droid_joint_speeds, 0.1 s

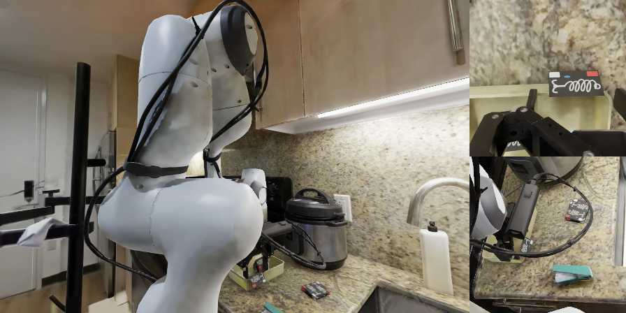R joints 33 1 -2 -158 1 158 -56, 332 203 52, -1 0 -100, -100 5 1, 78. Camera -100 -287 404, 59 80 6, 81 -59 -4

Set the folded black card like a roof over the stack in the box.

[0.08, 0.01, -0.09, 0.01, 0.00, -0.01, -0.01, 0.00]
